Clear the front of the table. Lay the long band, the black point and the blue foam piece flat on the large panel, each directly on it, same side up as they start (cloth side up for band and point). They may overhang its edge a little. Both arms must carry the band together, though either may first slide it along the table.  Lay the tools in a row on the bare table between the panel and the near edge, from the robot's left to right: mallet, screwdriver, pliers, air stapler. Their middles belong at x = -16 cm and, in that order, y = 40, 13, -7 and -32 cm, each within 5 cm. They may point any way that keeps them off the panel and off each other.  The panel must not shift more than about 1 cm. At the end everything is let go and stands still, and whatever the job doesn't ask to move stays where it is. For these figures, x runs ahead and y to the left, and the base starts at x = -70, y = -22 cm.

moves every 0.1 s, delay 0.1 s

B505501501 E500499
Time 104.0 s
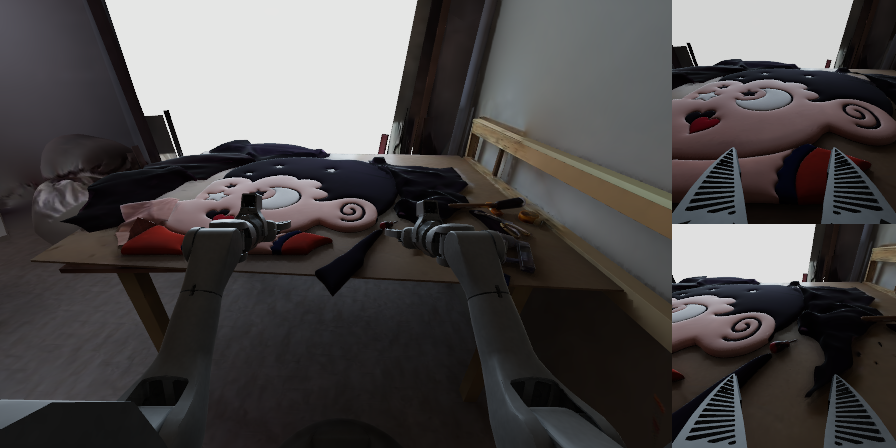C530 R557617439496547588600503502119e551591284 L446612441500542591600499501119e437592283 E500530

B510502503
B515503505
B518504505
B520504506
B521505506
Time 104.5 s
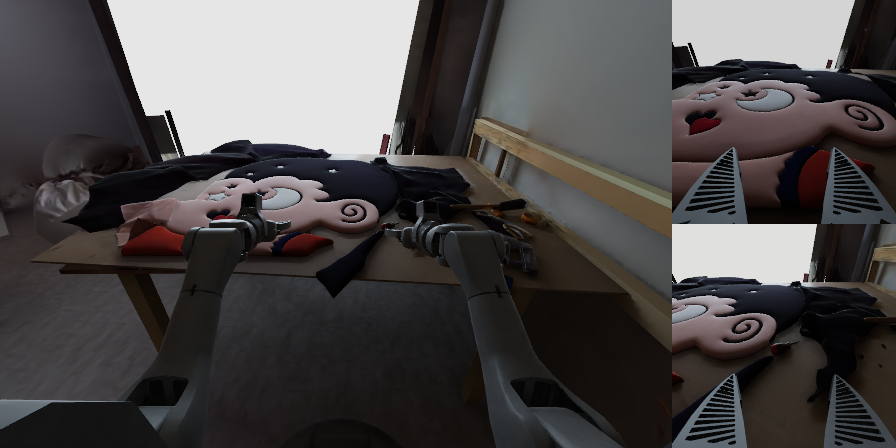C530 R556617438497547588600503502119e550591283 L445612441500542591600499501119e436591283 E500530

B521505506
B521505506
B521505506
B521505506
B522505506
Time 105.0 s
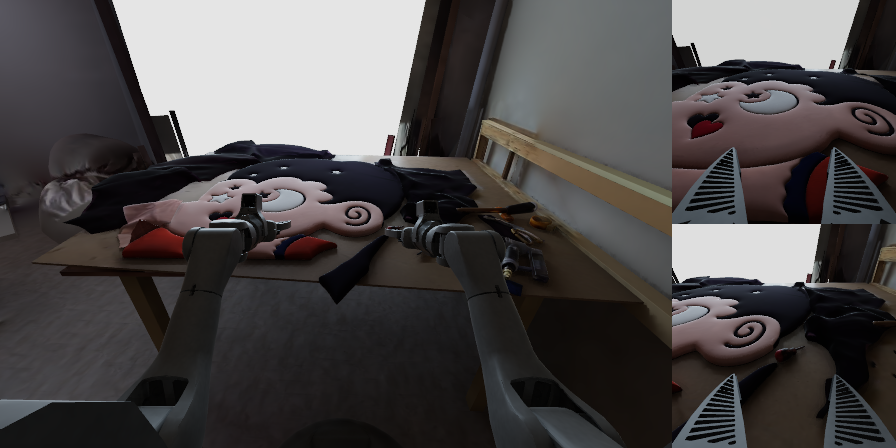C530 R557614441497547588600503502119e551588286 L446609444500542591600499500119e437589286 E500530

B522505506
B522505506
B522505506
B521505506
B521505506
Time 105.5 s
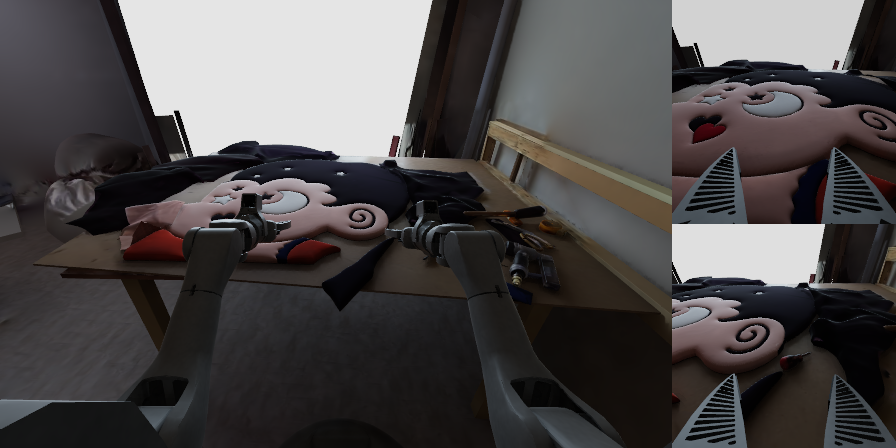C529 R555612441498547588600503501119e547586286 L445606445501542591600499499119e433586287 E500530

B521505506
B521505506
B521505506
B521505506
B521505506
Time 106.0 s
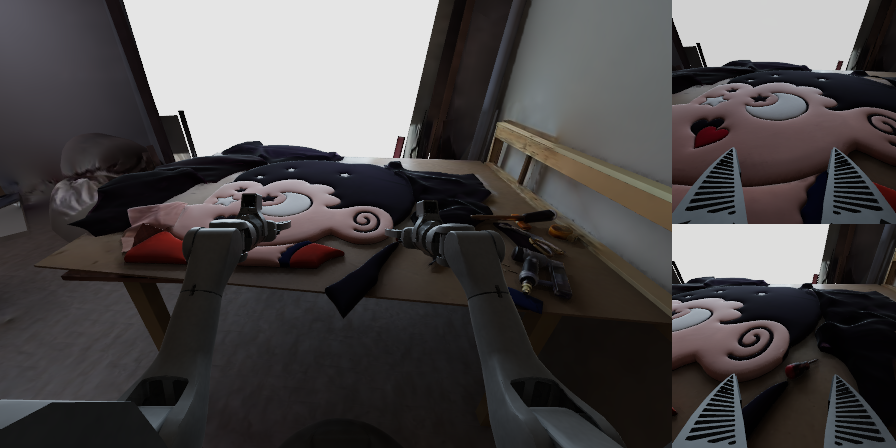C530 R555617440496547588600503503119e550591285 L445611443500542591600499501119e436591284 E500530

B522505506
B522505506
B522505506
B522505506
B521505506
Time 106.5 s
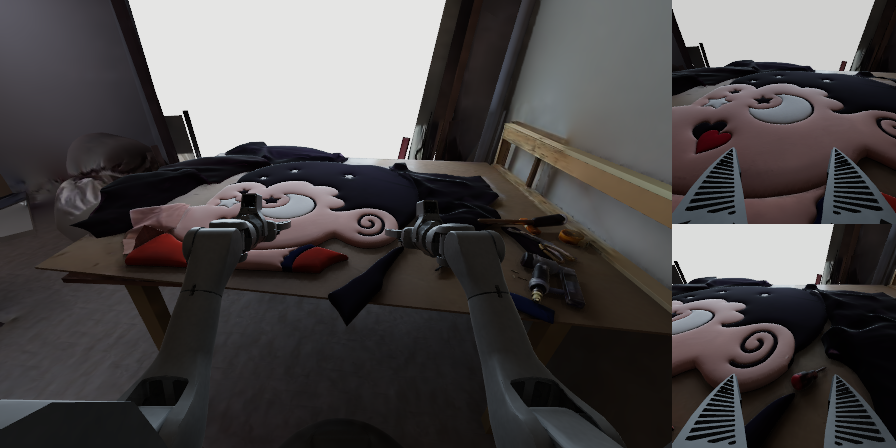C531 R553622437495547588600503504119e549596282 L442616438499542591600499502119e435596280 E500530

B521505506
B521505506
B521505506
B521504506
B522504506
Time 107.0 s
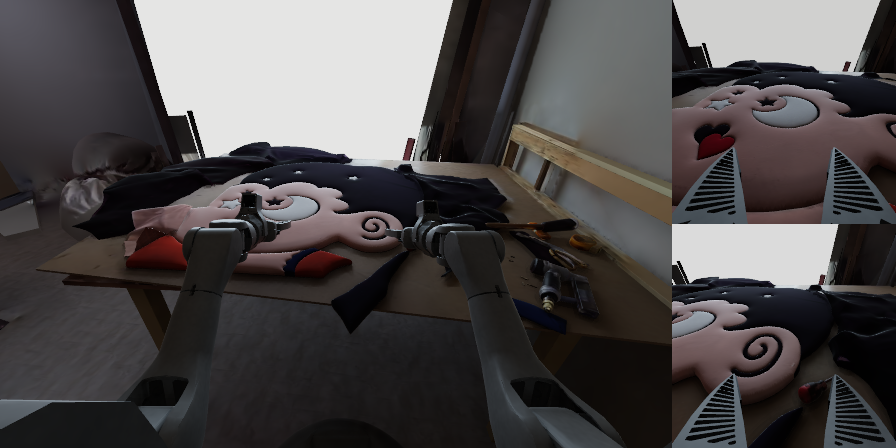C530 R558617441496547588600503503119e553591285 L447612443499542591600499501119e439592284 E500530

B522504506
B522505506
B522505506
B521505506
B521505506
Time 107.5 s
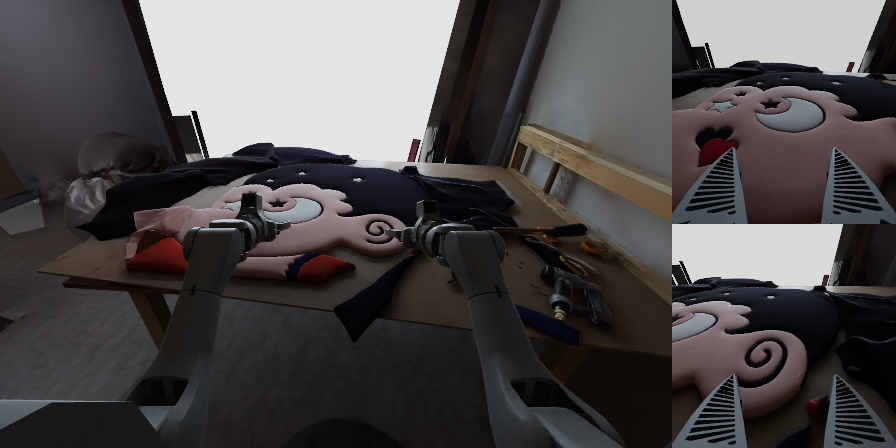C531 R555617439496547588600503503119e551591284 L445611441499542591600499501119e436591283 E500530

B521505506
B521505506
B522505506
B522505505
B522505506
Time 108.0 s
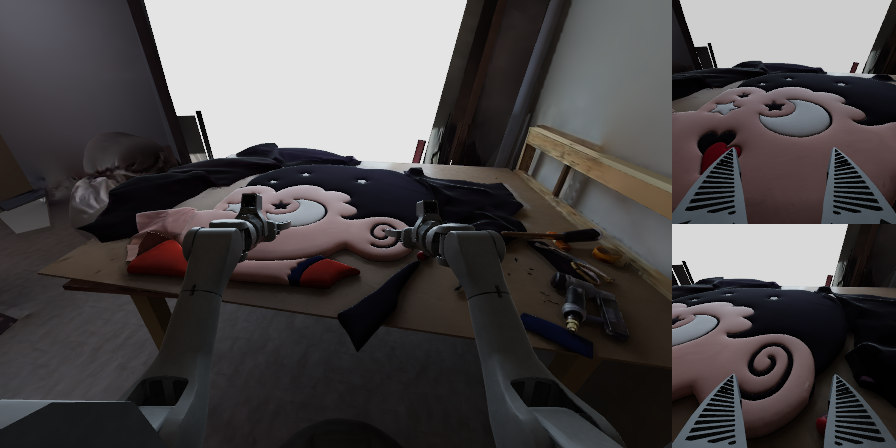C530 R558617442497547588600503502119e552591286 L447611444500542591600499501119e438591286 E500530

B522505506
B521505506
B521505506
B521505506
B521505506
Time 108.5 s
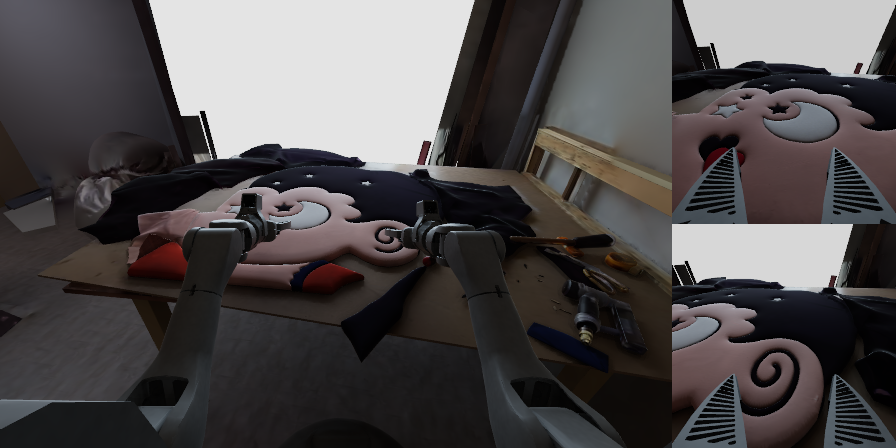C530 R558615439498547588600503501119e550589283 L447609443501542591600499499119e436589285 E500530

B522505506
B522505506
B522505506
B522505506
B521504506
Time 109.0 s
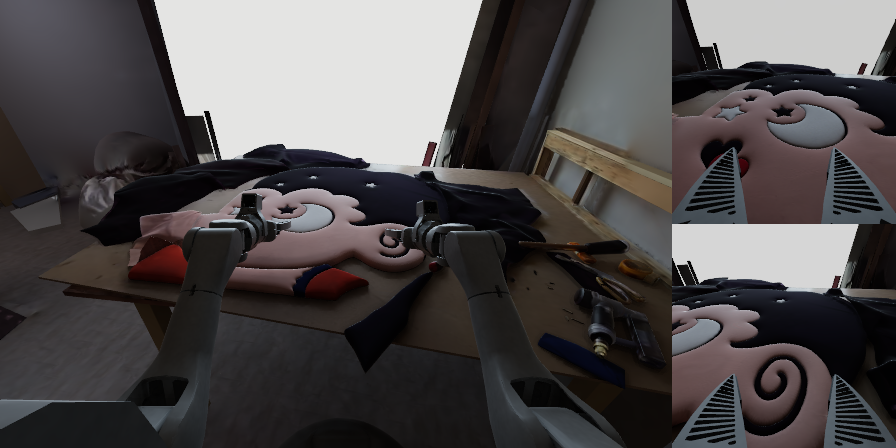C530 R559618442496547588600503503119e554592286 L449613444499542591600499501119e440592285 E500530

B521504506
B521504506
B521505506
B522505506
B522505506
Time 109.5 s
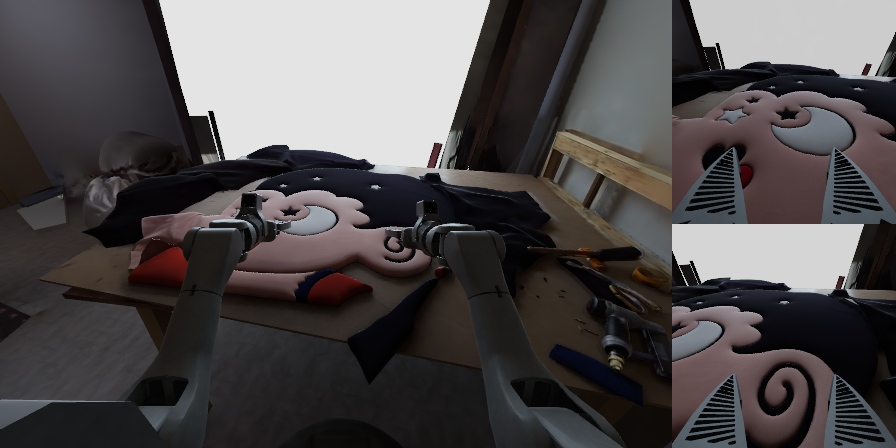C530 R558621439496547588600503503119e554595284 L448616441499542591600499502119e440595282 E500530

B522505506
B522505506
B521505506
B521505506
B521505506
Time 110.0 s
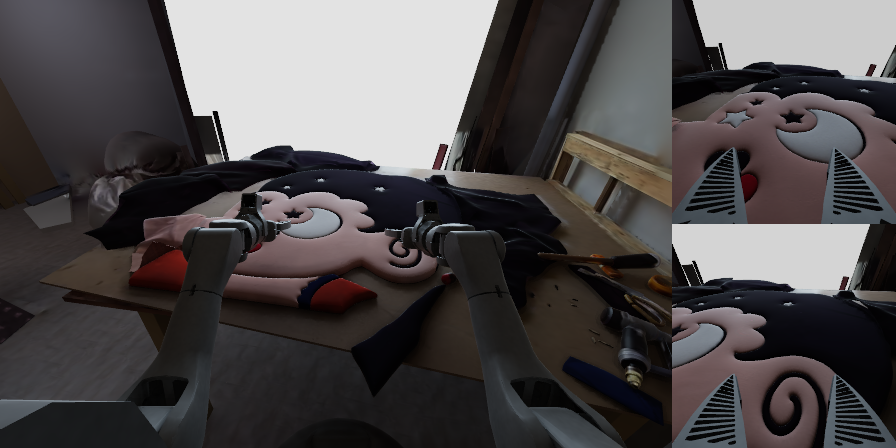C531 R553624436496547588600503503119e549598280 L443618438499542591600499501119e435598279 E500530

B521505506
B522505506
B522504506
B522504506
B522504505
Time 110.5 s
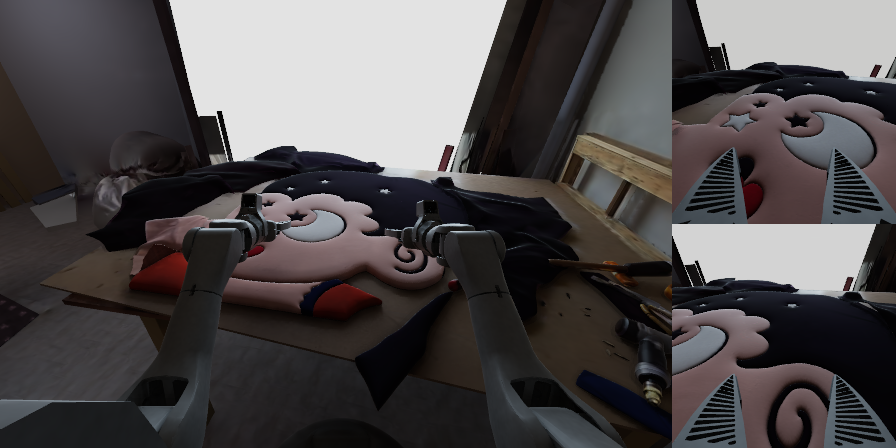C531 R555620440497547588600503502119e549594285 L445615443500542591600499500119e435594285 E500530

B522505506
B521505506
B521505506
B521505506
B522505506
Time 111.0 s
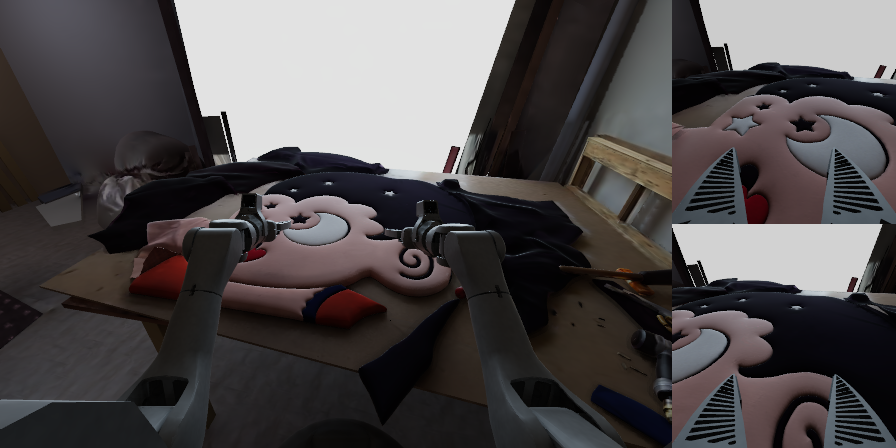C530 R557618438496547588600503503119e552592282 L447612440499542591600499501119e438592282 E500530

B522505506
B522505506
B522505506
B522504506
B521504506
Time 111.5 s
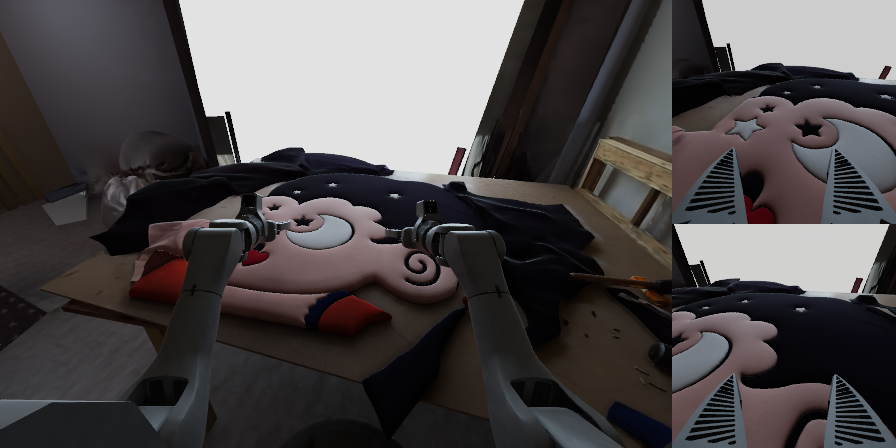C530 R558614440496547588600503502119e552588284 L447609442500542591600499501119e438589284 E500530

B521504506
B521505506
B522505506
B522505506
B522505506
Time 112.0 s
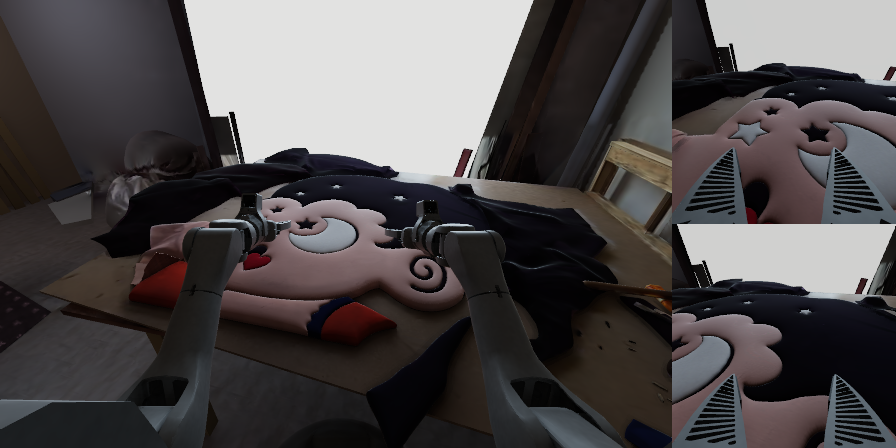C530 R559617439496547588600503503119e554591284 L448612441499542591600499501119e440591283 E500530

B522505506
B522505506
B521504506
B521504506
B521504506
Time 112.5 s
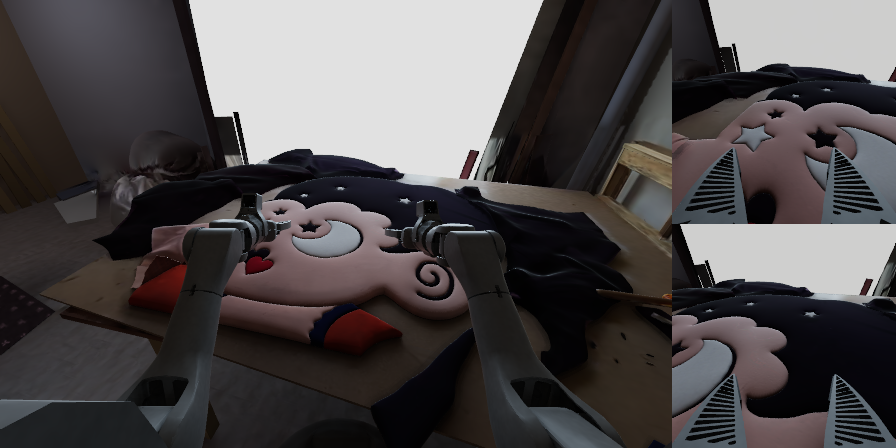C530 R555618441497547588600503502119e549592285 L445612443500542591600499500119e435592285 E500530

B522505506
B522505506
B522505506
B522505506
B522505505
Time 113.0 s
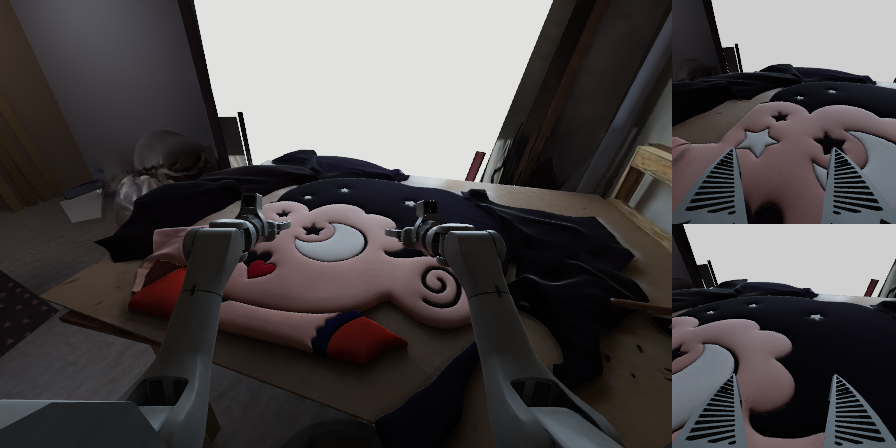C531 R556620439496547588600503503119e551594283 L446614441500542591600499501119e437594283 E500530

B522504505
B522504506
B517503504
B512503503
B507502501
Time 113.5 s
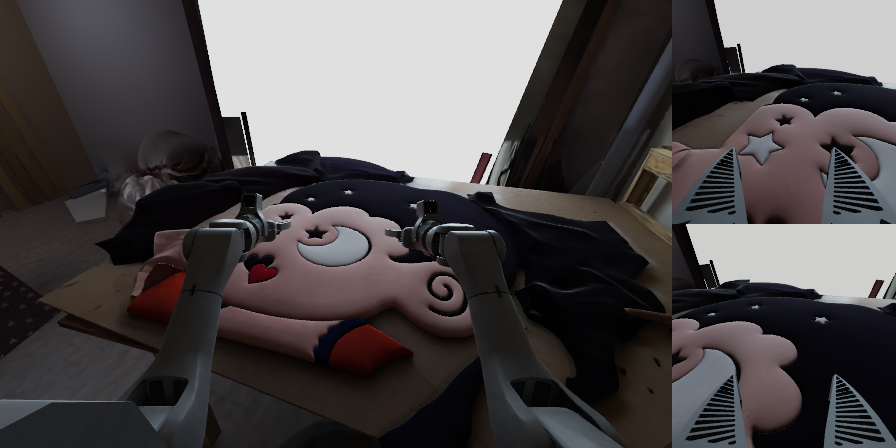C530 R557619438497547588600503502119e551593282 L446613441500542591600499500119e437593282 E500530

hold
hold
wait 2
R498500499499499500500 L499500498499501500500
R496500498499497500500 L499500497499503500500
R485499493496490500500 L496499490496509500500
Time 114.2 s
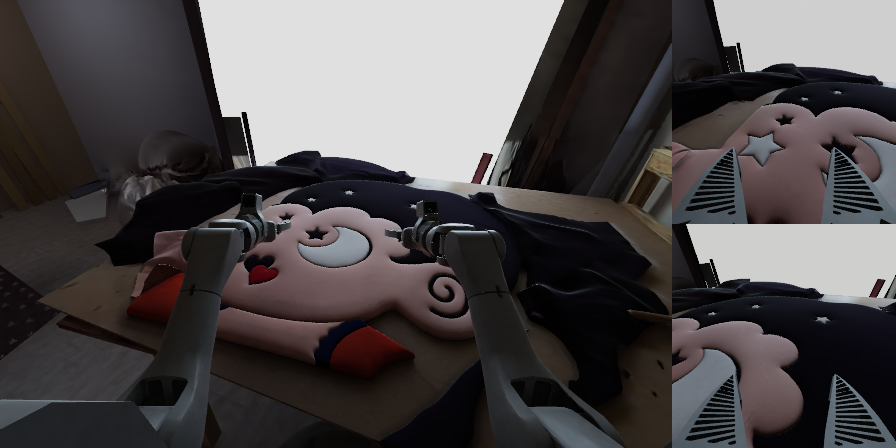C530 R551620439495547588600503504119e549593285 L441614441501542591600499499119e428592283 E500530

R475499488493483499500 L493500483493514500500
R468498479490477497500 L485498476490519503500
R463498473489473496500 L484498472489523504500
R462497466488472494500 L479497470488523506500
R463498461488473492500 L478499468488523507500
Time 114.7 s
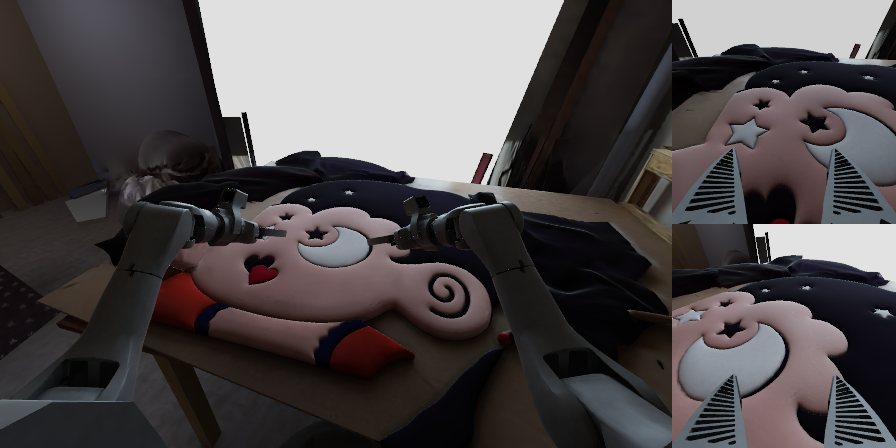C530 R530621426463563568589504545119e564589292 L440615428531558576593498464119e407579285 E500530

R464496457490475491500 L477497468489524508500
R465495455492476491500 L475496468489524509500
R466494456494478491500 L474493468490524511500
R469494457495481492500 L475490468491524512500
R473494462496485493500 L475489470494522512500
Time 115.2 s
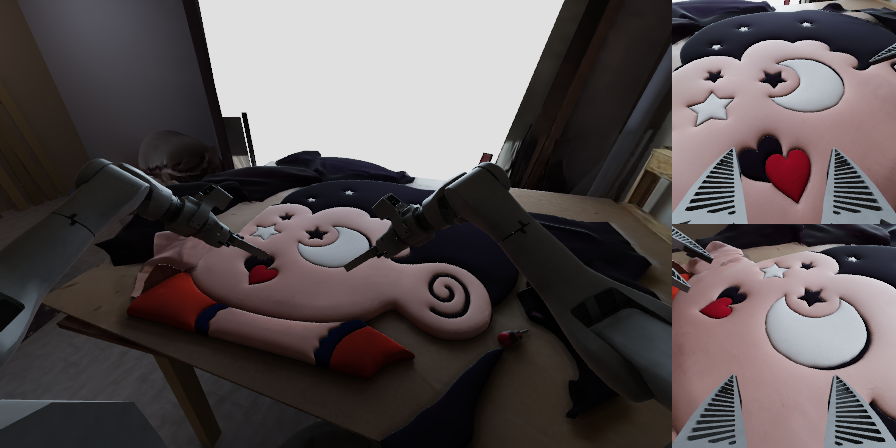C530 R509622401450578538563502578119e578579302 L434618407548578541567497426119e388552290 E500530

R476495466497487494500 L478489472495521511500e491454509
R478495469498489495500 L483493474495519511500e494459508
R483494473499491495500 L483486480498516510500
R486493475501492494500 L487488480499516509500
R482494471500491494500 L489489479499515509500
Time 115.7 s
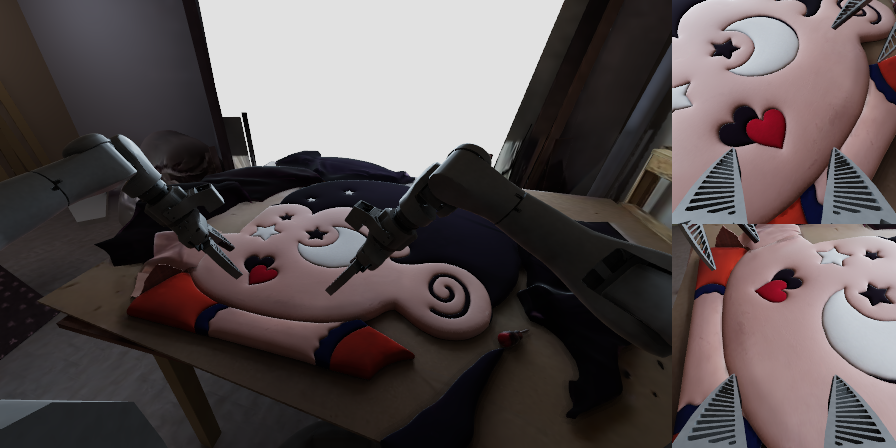C530 R496622382451584523546502589119e584569308 L427619391542589516539498408119e385532294 E500530

R479494465500490494500 L488486483500514509500
R476493462501489494500 L491487482500515509500
R474494458501488494500 L491486480501516509500
R472494455501488493500 L492485479502516510500
R471495454501489494500e485472519 L491488474502518511500
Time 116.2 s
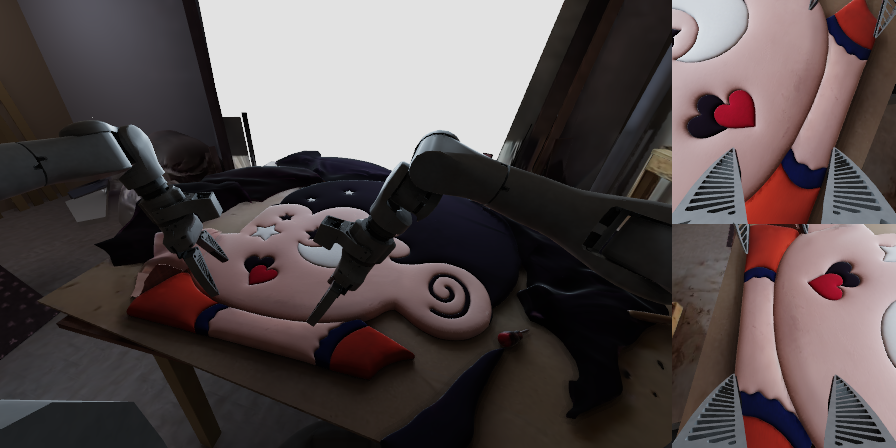C530 R483623358457590512527501596119e584558315 L422618378529596503514499401119e383517293 E500530

R472496457502490495500 L490491471502519513500
R477509470502493497500 L489501468504521514500
R484526476501495497500e490501503 L490512465505522515500
R493530485500497498500e500498501 L492530466503517512500
R494520498 L496538473502512508500
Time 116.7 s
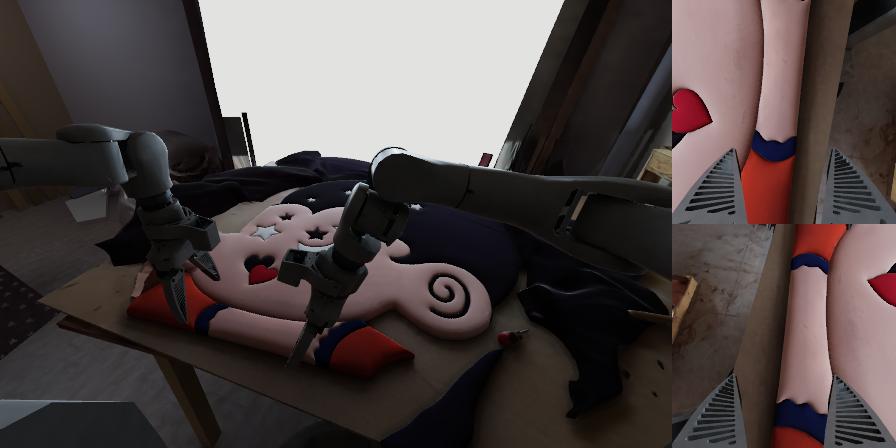C530 R475631342462592508516498599119e579553319 L417624361505600502479503402119e380511287 E500530

R497510503 L498534484501506504500e499503500
R498504500 L500527491e502499505
Re504487504 L501505507
Re504487504 L501500504
R499495506
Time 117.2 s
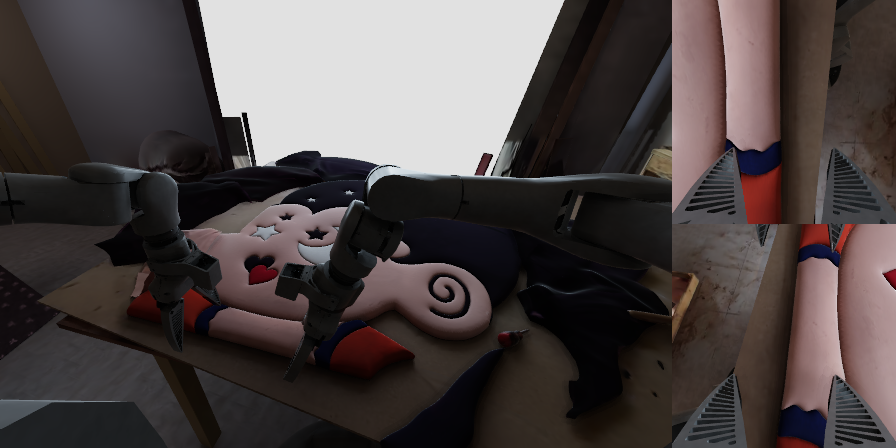C530 R474634342462592508515498599119e579552319 L416635357501600502474503403119e380513286 E500530

R499497504
R502502500
hold
hold
hold
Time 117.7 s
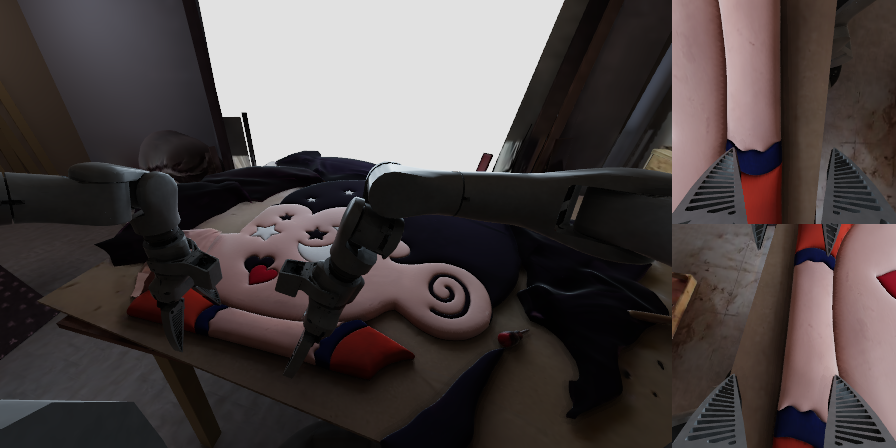C530 R474633343462592508516497599119e580551320 L416635357501600502474503403119e380513286 E500530

hold
hold
hold
R501508501 L501508501
R501518502 L502518503
R501515501 L502515500
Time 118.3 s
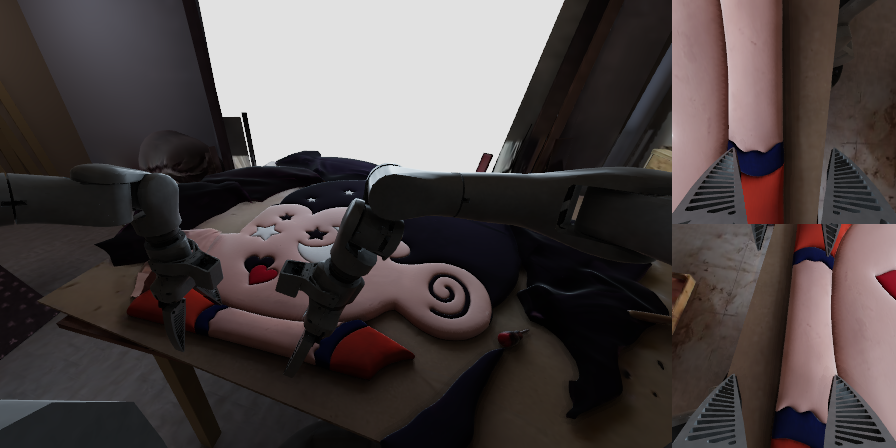C530 R475636344462592509516497599119e580550320 L416638358502600503474503403119e380513286 E500530

R499507498e501497501 L501507498
R500504490e504495500 L502504489
R502501482 L504505480
R505501474 L504505475
R505502472 L503503474e494497487
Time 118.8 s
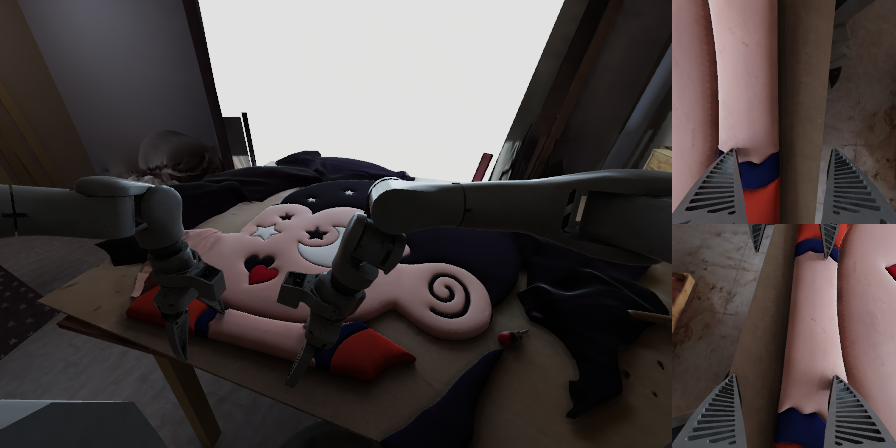C530 R475639339462592509516497599119e582550319 L419640352502600502474503404119e379514285 E500530

R505502475e509494499 L503502477e495496488
R504503480e507490501 L503495484
R502499490 L501497489
R502499489 L500499491
R503500487 L499501491
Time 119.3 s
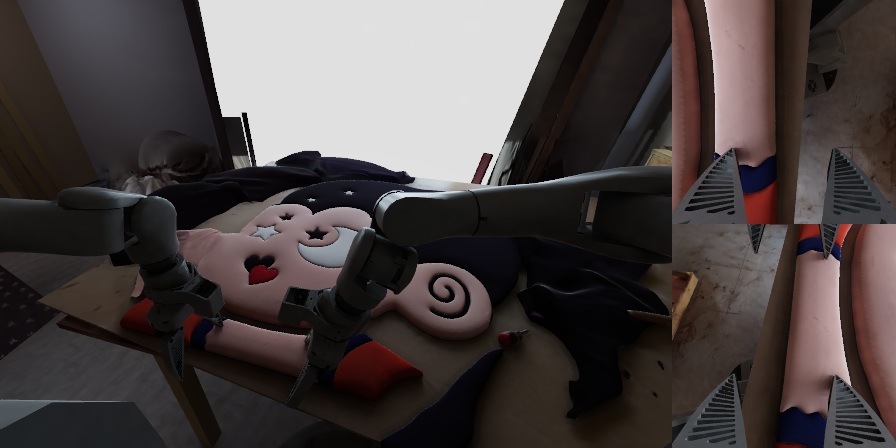C530 R477639331462592509517497599119e585549318 L421641344502600502474503404120e377514280 E500530

R502501488 L499501491
R501503490e502494501 L499501492e500495498
R500504490e502494501 L499501492e500494499
R500501492 L500495495
R501501490 L501496493
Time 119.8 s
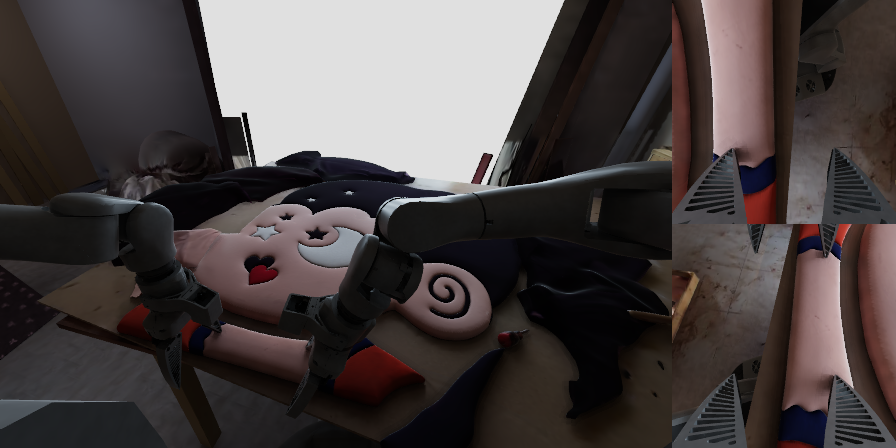C530 R478639328462592510517496599119e586548318 L421641341502600503474503404120e377513278 E500530

R502500489 L500498493
R502501490 L498500497
R501502493 L498501499e501497501
R501502495 L498501500
R500502495 L498498502
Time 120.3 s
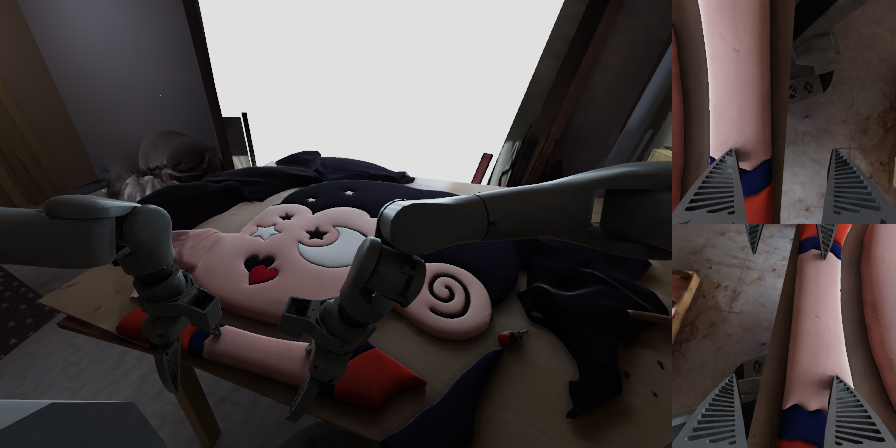C530 R478639327462592509516497599119e587548318 L422641338502600502473503404119e376513277 E500530

R500500500 L500500500
L500500500
R500499499
R500498499
R501498499
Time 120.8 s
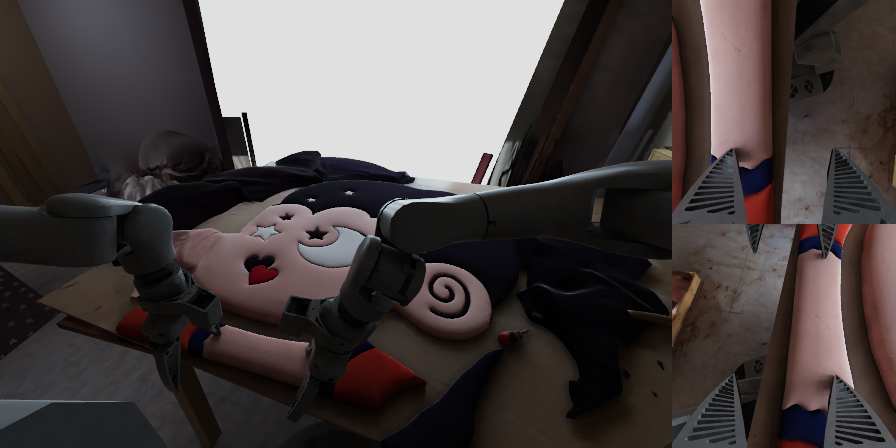C530 R478639327462592509517497599119e587548318 L422641339502600502474503404119e377512278 E500530

R501499499
R501499498
R501499498
R501499498
hold
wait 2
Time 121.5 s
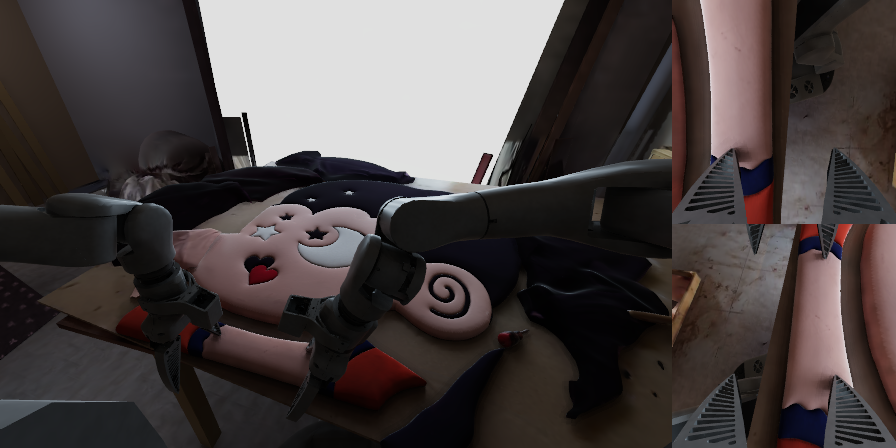C530 R478639326462592509516497599119e587547318 L422641339502600502474503403119e377512278 E500530

R500498499 L500496500
R499495499 L500492500
R499495502 L500488504
R500495506 L500485508
R500497516501501500500 L501490521500501500500
R500499527 L503496531e516477531
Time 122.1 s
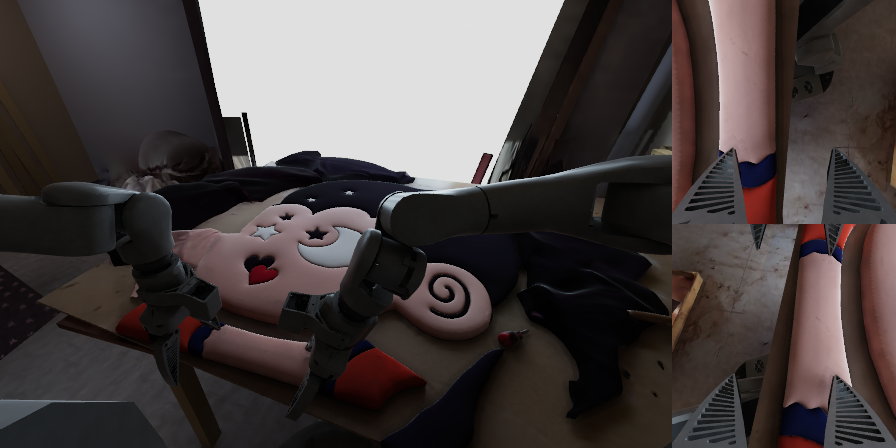C530 R478637328462592508516498599119e587546319 L422636342502600502475502403119e378510280 E500530

R501502533 L503507534e521479538
R501503532e498491504 L501510537502502501500
R501507521e498494503 L501513522
R498509513 L501515507
R497509505 L502510501
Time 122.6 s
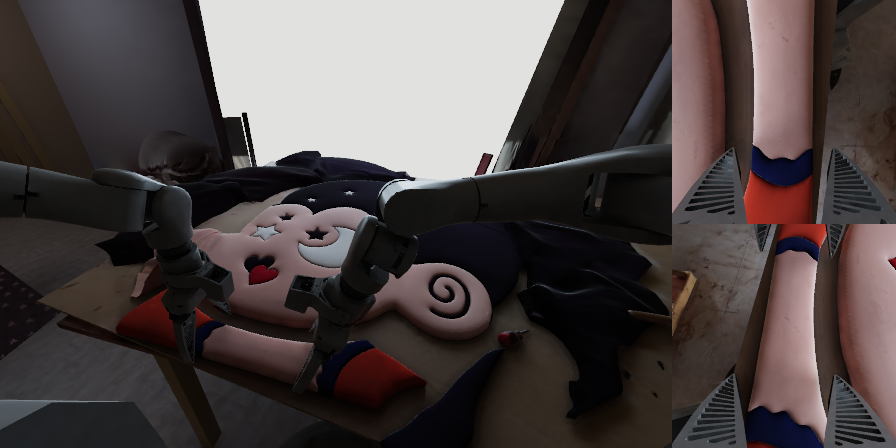C530 R479639339462592509517497599119e586544320 L422641354501600502473502404119e385505292 E500530

R497507502 L502506500
R498504501500501501460 L502503501500501500460e504496504
R498502501500501501460 L501501501500501500460e503495503
R499502502500500500460 L501498503501501500460
R498501502500500500460 L502499501501500499460
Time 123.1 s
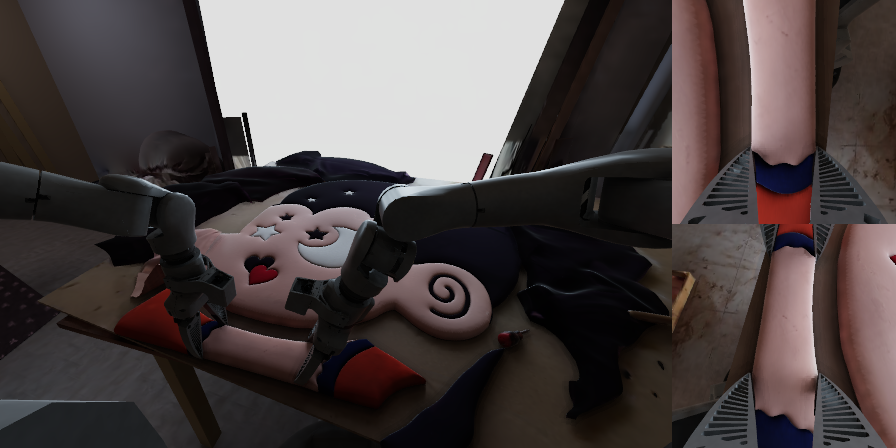C530 R479640339462592509517497599082e586545320 L422643354501600502473502404078e386505294 E500530

R499501502500500500460 L502499501500500499460
R499501502500500500460 L502499502500501499460
R499501502 L502499502
R499501501 L502499501
L502499501
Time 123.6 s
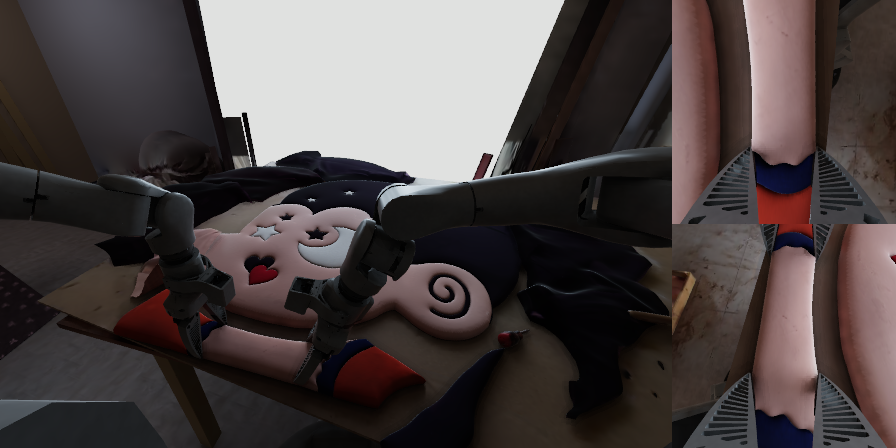C530 R479640339462592509517498599082e585544320 L422643354502600502473502404078e385504294 E500530

L502499501
L502499501
L502499501
L502499501
L502499501
L502499501
R499496501 L502494501
R499490501 L502488501
R499474501 L502473501
R499461502 L501460502
R499455505 L501453505
R500454507 L502453507e501475487
